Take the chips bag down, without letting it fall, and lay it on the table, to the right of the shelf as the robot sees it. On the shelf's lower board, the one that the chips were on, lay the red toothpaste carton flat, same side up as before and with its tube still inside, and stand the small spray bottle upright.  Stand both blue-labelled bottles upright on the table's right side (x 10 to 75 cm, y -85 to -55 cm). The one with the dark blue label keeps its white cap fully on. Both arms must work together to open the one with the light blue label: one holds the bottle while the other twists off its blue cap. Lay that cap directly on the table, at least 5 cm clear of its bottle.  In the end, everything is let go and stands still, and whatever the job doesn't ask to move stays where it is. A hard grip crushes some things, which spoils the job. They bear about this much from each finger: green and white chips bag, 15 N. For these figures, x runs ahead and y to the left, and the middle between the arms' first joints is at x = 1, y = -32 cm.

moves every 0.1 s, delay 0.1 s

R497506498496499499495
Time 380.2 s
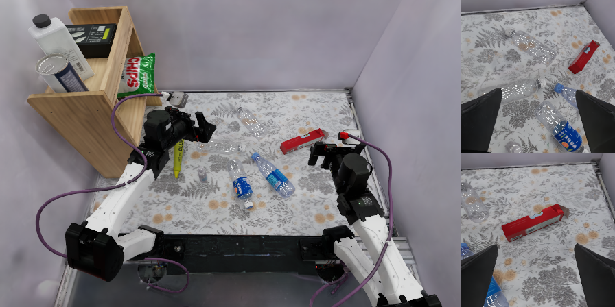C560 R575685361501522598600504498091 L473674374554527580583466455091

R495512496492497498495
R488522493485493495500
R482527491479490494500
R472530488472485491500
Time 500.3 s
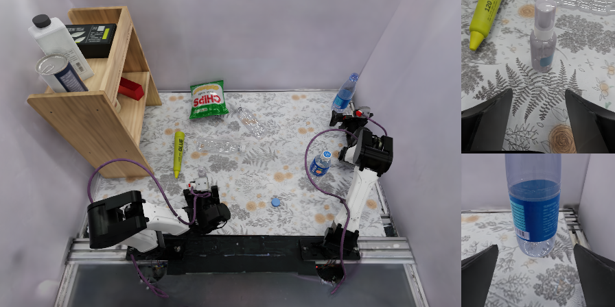C560 R621726435500486599600502500089 L468733340487530595599498515065

L508499514501503497500
L509500520501503496500
L506504528501503496500
L508504532500504496500
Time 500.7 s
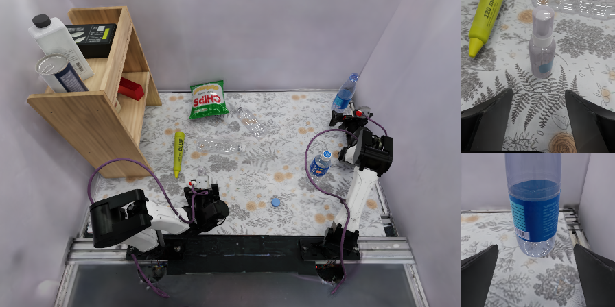C560 R621726435500486599600502500089 L467733343486528595599500515065

L508505532500505496500
L509505532500505495500
L509504527500505495500
L508504523500505495500
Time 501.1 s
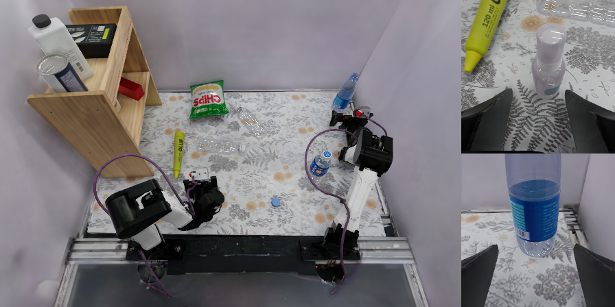C560 R621726435500486599600502500089 L464737351483529594598503517065

L509501517500505495500
L510500513500504495500
L511498509501504495500
L512497507501504495500
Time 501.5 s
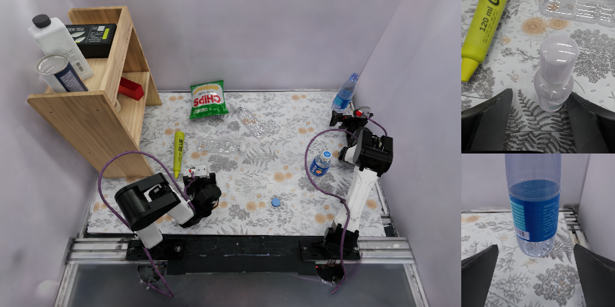C560 R621726435500486599600502500089 L463739355483530594598504517065

L511496507501504494500
L511496507501504494500
L511496506500503494500
L510497506500503495500
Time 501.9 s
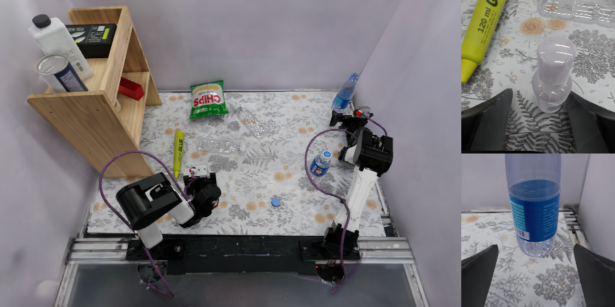C560 R621726435500486599600502500089 L464739355483530594599504516065

L509497505500503495500
L508496505501502496500
L507496504501501496500
L506495503502501497500
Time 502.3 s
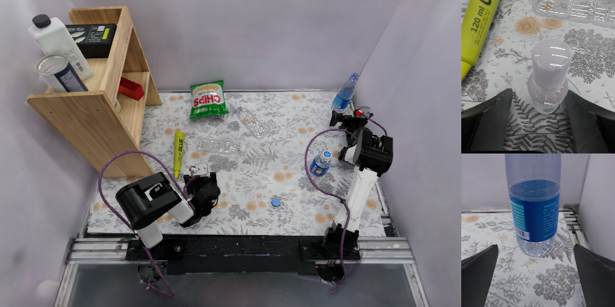C560 R621726435500486599600502500089 L465739356486531594599501514065

L504496502
L501498501
hold
hold
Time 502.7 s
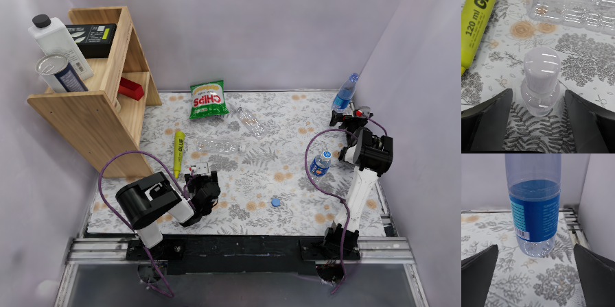C560 R621726435500486599600502500089 L466738357488530595599498513065

hold
L498502499
L498502499
L498502499
L498502499
L498502499
L498502499
L498501499
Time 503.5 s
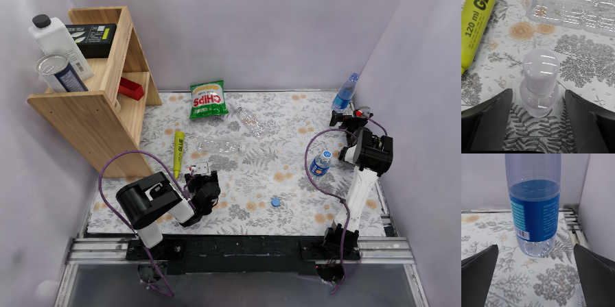C560 R621726435500486599600502500089 L466738357488530595599498513065

hold
hold
L499501499499499501460
L499501499499499501460
L499501499499499501460
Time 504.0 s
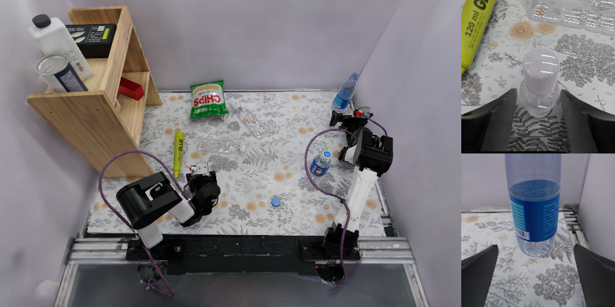C560 R621726435500486599600502500089 L466738357488530595599499513043

L499500500500499500470
L499500500500499500470
L500500500500499500470
L498500499499499502490
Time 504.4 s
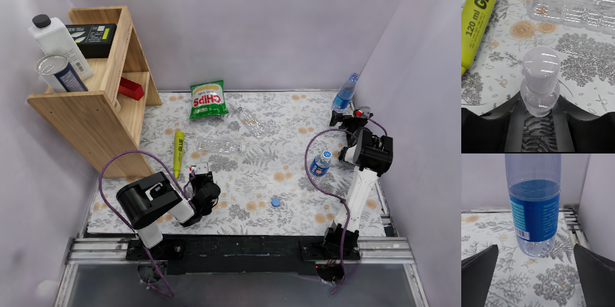C560 R621726435500486599600502500089 L466738357488530595599499513031

L497500498498500503490
L495495496497500504490
L493490495496499505490
L489474499497496504490
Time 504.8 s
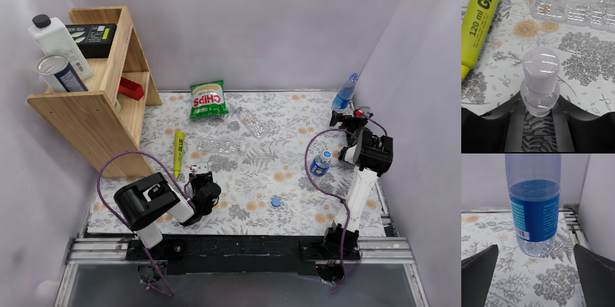C560 R621726435500486599600502500089 L465738356486531594599503514031

L488458505499493503490
L478448515502485501490
L467447522503479501490
L454452528500474503490
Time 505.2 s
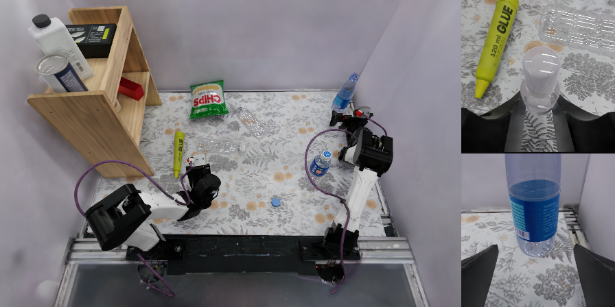C560 R621726435500486599600502500089 L462724359479530593598502521031

L448455530498472504490
L445450532498472502490
L444445532498472501490
L443445530498473500490
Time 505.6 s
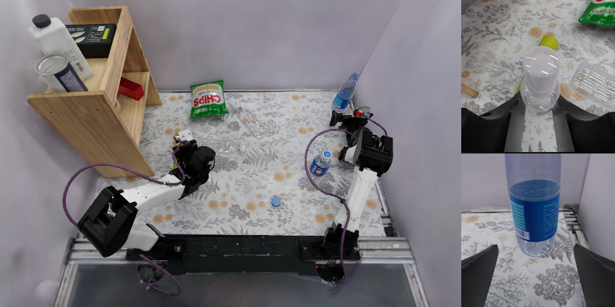C560 R621726435500486599600502500089 L448708370453529583588503548031

L443447529497473501490
L446456526497475501490
L448462524497476500490
L456471520498479500490
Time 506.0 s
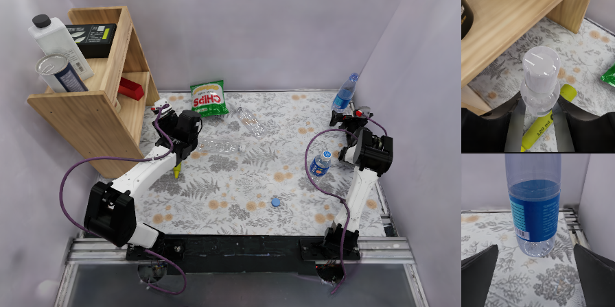C560 R621726435500486599600502500089 L431688382432529567571500571031

L463477517500482499490
L475488512500488500490
L482494509501492500490
L490498505501495500490
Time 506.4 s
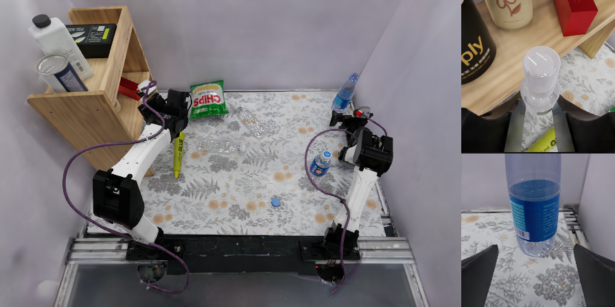C560 R621726435500486599600502500089 L420681388422530555558500582031

L494498504502497500490
L497497504502498500490
L498497504503498500490
L498497504503498500490
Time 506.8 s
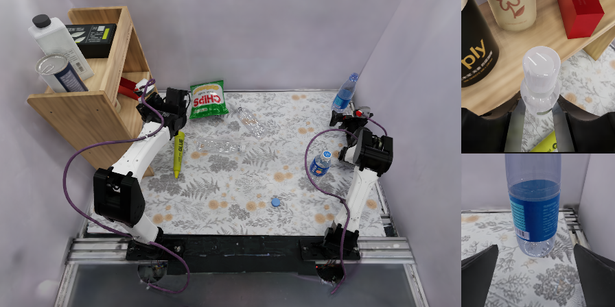C560 R621726435500486599600502500089 L419681388421531553556501583031

L498497504503498500490
L498497504503498500490
L498497503
L499497502
L500497502
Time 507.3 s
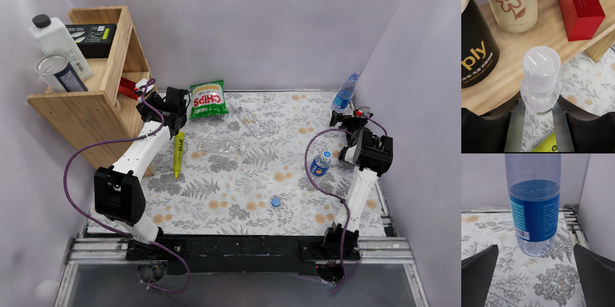C560 R621726435500486599600502500089 L418681388420530552555501583031

L501498502
hold
hold
hold
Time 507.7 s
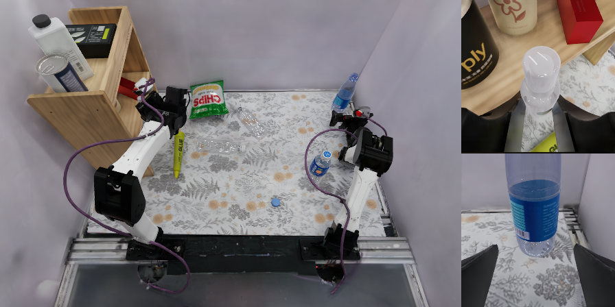C560 R621726435500486599600502500089 L418680389420529552555499584031

hold
L498500502
L496500505
L490502510
L484504515500501499490
L478507518
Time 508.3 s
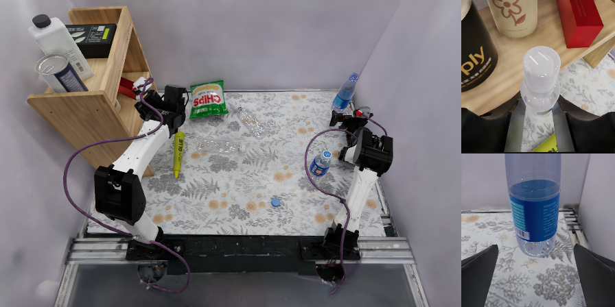C560 R621726435500486599600502500089 L416680390419528551553497585031

L476509521498504500490
L477510521497505500490
L479511520496506500490
L482512518495506500490
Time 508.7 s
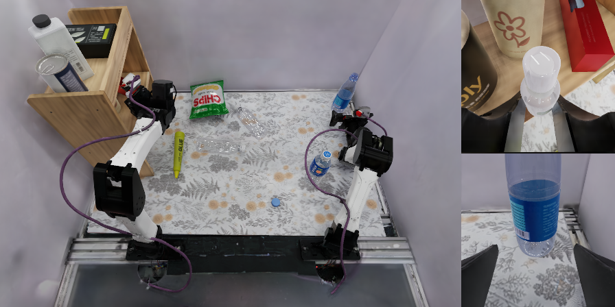C560 R621726435500486599600502500089 L407680395417527549550495587031

L485511516496506500490
L490511513496506500490
L494510511497505499490
L499509508497505499490
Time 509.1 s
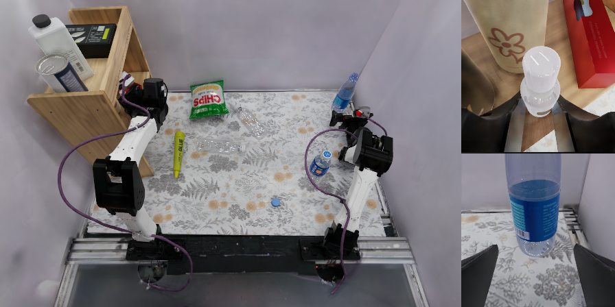C560 R621726435500486599600502500089 L400682398417528548550497587031

L502510506497505499490
L503507505497505499490
L504505504498505499490
L504506503497505500490
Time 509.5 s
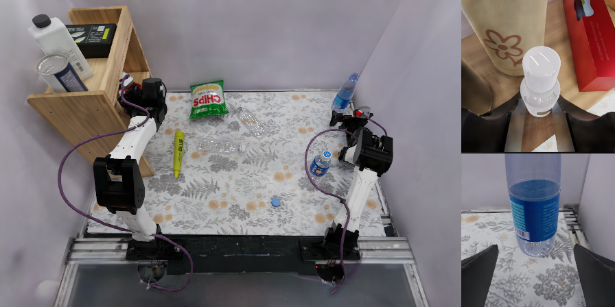C560 R621726435500486599600502500089 L399683399417528548550497587031

L503506503497505500490
L503506503497505500490
L503507502497504499490
L502507500497503499490
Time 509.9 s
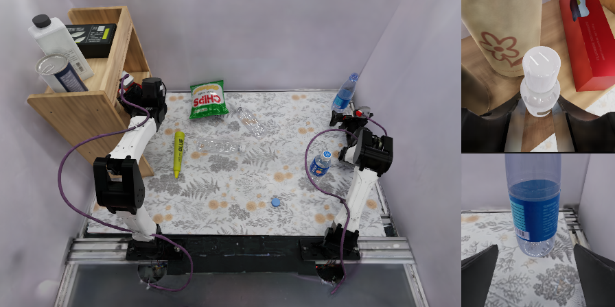C560 R621726435500486599600502500089 L400683400418528550552497585031

L501507499
L500506498
L500504497
L500501498
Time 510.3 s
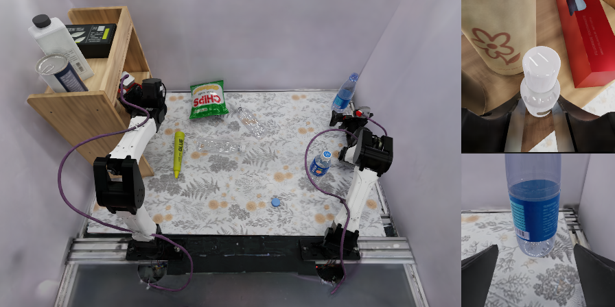C560 R621726435500486599600502500089 L400684400420530552554498584031

L500500498
L500500498
L500500498
hold
hold
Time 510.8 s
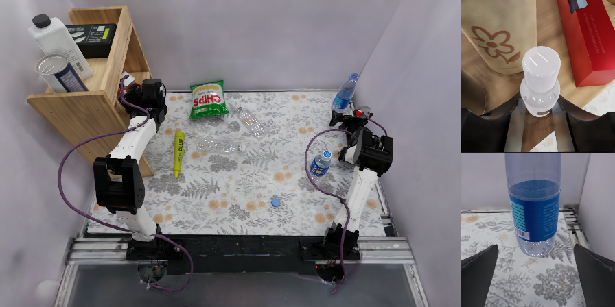C560 R621726435500486599600502500089 L400685400420530552554499584031

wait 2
L500499499500499500530
L500499499500499500530
L499499499500499500529
L500498500
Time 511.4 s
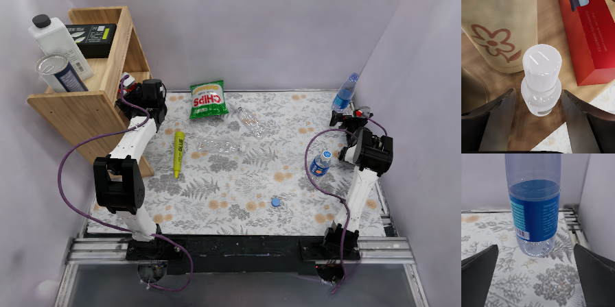C560 R621726435500486599600502500089 L400685400420531551554500584058

L500497501
L500497501
L500497501
L501497499
L503498497
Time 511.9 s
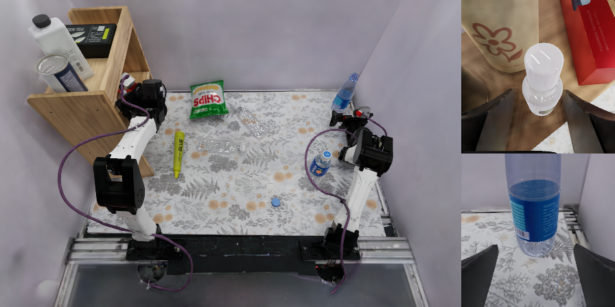C560 R621726435500486599600502500089 L400685400420531551553500584060

L510498491501498500500
L517499485
L526499478
L534498473
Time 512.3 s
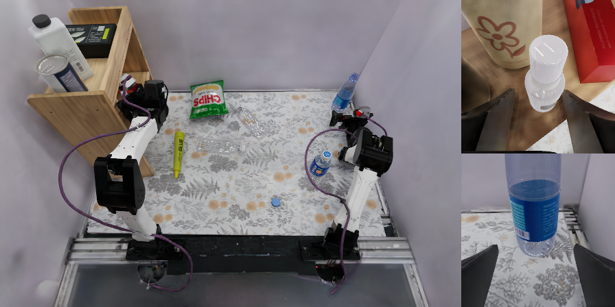C560 R621726435500486599600502500089 L402686398419531549552500586060

L533495473
L528495474
L518496480500499501500
L512497486
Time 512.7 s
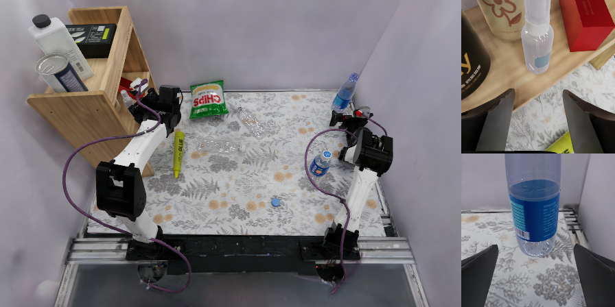C560 R621726435500486599600502500089 L413685393420530551553499585060

L505497490
L502496492
L499496494
L500495495
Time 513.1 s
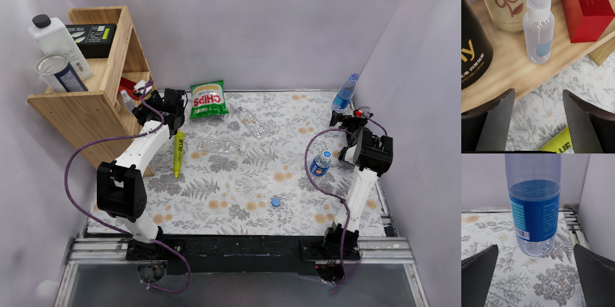C560 R621726435500486599600502500089 L415685391419530550553500585060

L500495495
L500495495
L500495496
L500496497
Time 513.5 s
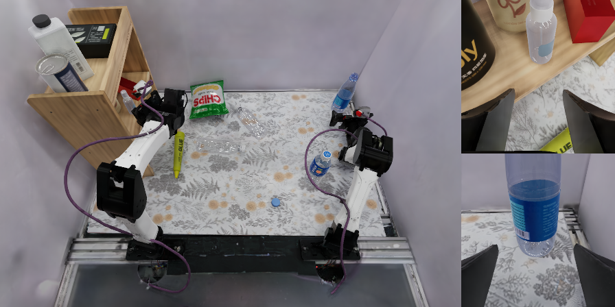C560 R621726435500486599600502500089 L415685390419530550552500585060

hold
hold
L501503500
L501503500
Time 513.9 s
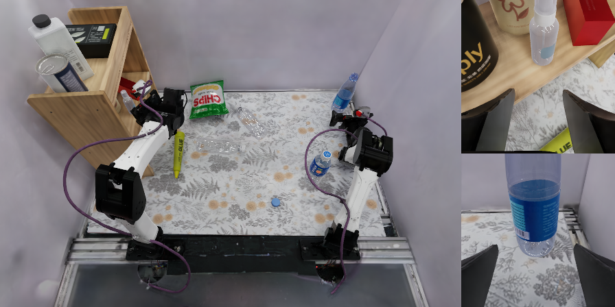C560 R621726435500486599600502500089 L415683390419529550552499585060

L500503500
L500503500
L500503500
L500502501
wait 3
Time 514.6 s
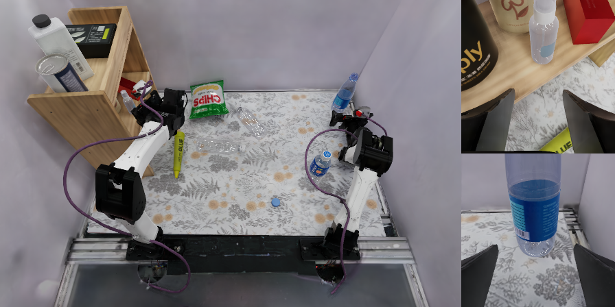C560 R621726435500486599600502500089 L415684390419530550552499585060

hold
hold
hold
hold
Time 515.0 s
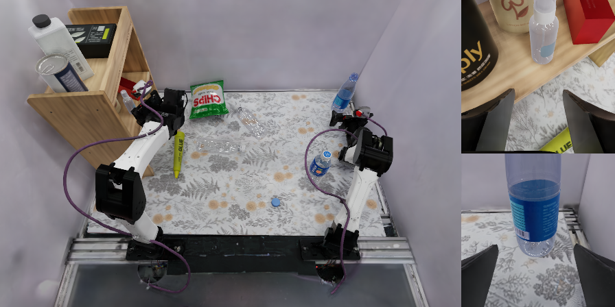C560 R621726435500486599600502500089 L415684390419530550552499585060

hold
hold
hold
hold
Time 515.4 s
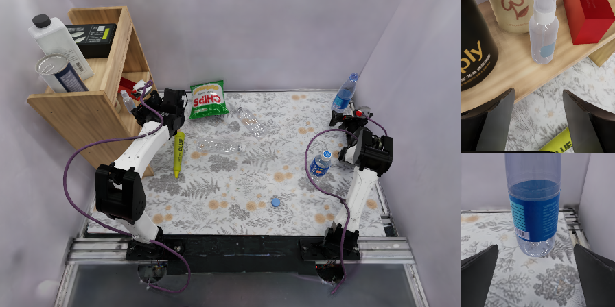C560 R621726435500486599600502500089 L415684390419530550552499585060

done
